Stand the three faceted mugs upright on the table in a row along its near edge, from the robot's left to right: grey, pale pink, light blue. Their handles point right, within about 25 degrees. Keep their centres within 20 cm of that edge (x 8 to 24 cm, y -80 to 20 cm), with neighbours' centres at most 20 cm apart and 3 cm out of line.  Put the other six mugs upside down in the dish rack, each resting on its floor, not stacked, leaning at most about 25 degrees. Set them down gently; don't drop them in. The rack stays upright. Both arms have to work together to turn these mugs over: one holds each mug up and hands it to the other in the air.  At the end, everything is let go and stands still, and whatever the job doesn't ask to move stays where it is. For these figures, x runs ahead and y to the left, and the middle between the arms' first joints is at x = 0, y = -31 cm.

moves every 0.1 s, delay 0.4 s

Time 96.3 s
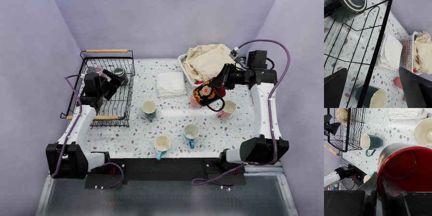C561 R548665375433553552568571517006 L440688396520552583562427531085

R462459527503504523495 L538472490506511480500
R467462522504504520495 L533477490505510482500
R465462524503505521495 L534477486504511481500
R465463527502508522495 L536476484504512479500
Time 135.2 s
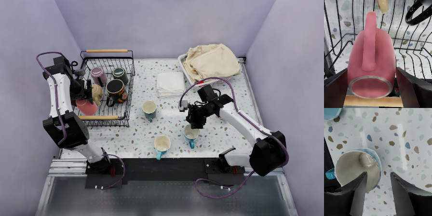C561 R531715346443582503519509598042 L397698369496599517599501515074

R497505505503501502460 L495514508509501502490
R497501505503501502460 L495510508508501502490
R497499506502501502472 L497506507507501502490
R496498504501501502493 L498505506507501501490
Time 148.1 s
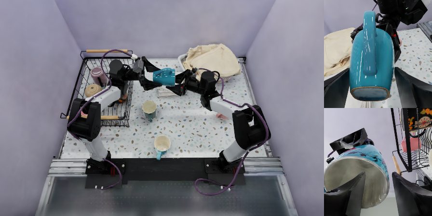C561 R500678387412507548496597478054 L499667386600496500501515401070

R502504503 L499493498
R502504503 L499493498
R502504502 L499493498
R505505500499500499500 L495495498499499500490
R509506498 L492497498497499500490
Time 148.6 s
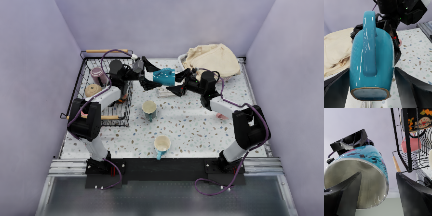C561 R500678387413508548496597478061 L499667386600496500501514401070

R517512499497500497481 L483500501493495502490
R525518501495502495481 L474504505490491503490
R524525500492503490486 L465508506487485505490
R520530498489504486500 L461510505487481507490
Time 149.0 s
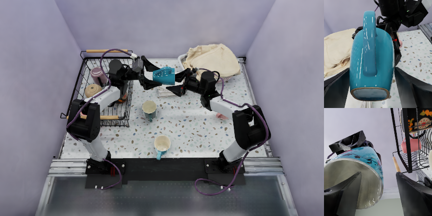C561 R500678387413508549496597478061 L498665386600495502503513401070

R507531492488503483500 L460513503487479509490
R500528490488503481500 L459516502488479510490
R492524489490502480500 L458520503487480510490
R487522486490500480500 L457524504486480511490
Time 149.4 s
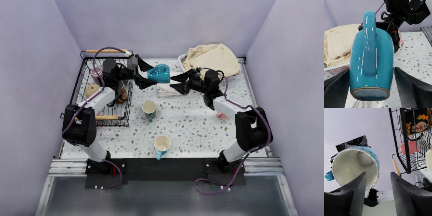C561 R506679389415513552499597475043 L489664388599499516516503401070

R486524483490499479500 L458525505484481510490
R487526482489499478500 L458523503484482510490
R488527480489499478500 L459518502484483509490
R488526479489499478500 L459511502486484508490
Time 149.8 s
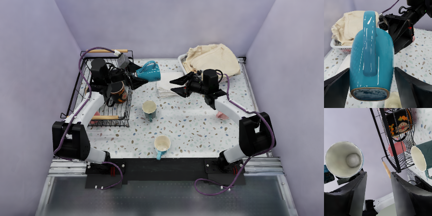C561 R504684385420531551514593466043 L476663389592509539539496408070

R490527477489499478500 L460504502487484508490
R491528476489499477500 L461501501488484507490
R493529475488499477500 L463500498487485507490
R494531475487500476500 L463501496487485507490
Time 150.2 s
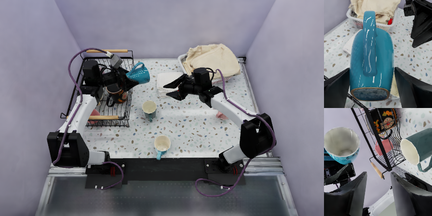C561 R498687379425548546530586459043 L462671391579527556560485422070

R497531474487500476500 L464501493487485508490
R498531472487500476500 L465502491487485508490
R501529471487501476500 L467502487486486509490
R502528470486501476500 L468501485486487510490
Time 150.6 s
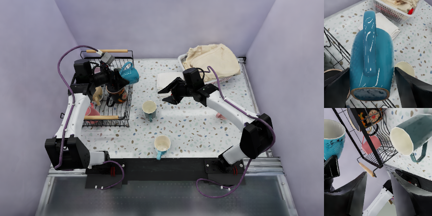C561 R494688372432561541543578455043 L450672392565540565575480437070

R504527469486502476500 L471501482485489512490
R505526467486503476500 L474503480484490512490
R507527465485504476500 L478507477482492513490
R509526464485504476500 L481511477481493513490
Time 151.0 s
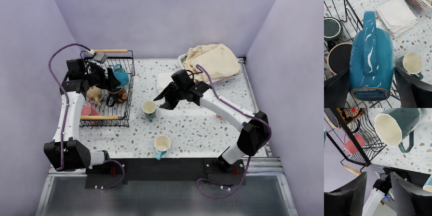C561 R490692362445576533559564451043 L437674389544558569589481459070

R510526465485504476500 L485516478479494512490
R512527464486504476500 L489518479477495512490
R512527463486505476500 L495521481476497510490
R513527462486505475500 L499521483476497510490
